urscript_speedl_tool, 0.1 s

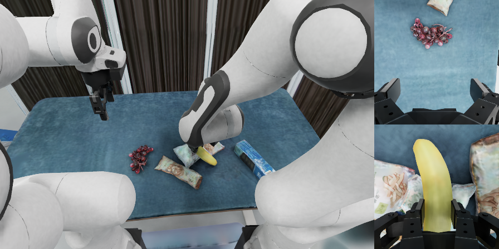R 43 663 549, -12 99 11, -67 0 -75, 31. L -252 449 528, 1 100 -1, 6 -1 -100, 85. Camera 749, 0 70 71, 100 0 0

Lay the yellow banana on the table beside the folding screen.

speedl(in_tool([-0.023, 0.000, -0.120, 0.00, 0.00, 0.00]), a=5) # right
rq_move(219) # right
speedl(in_tool([0.000, 0.000, 0.000, 0.00, 0.00, 0.00]), a=5) # left
rq_move(0) # left
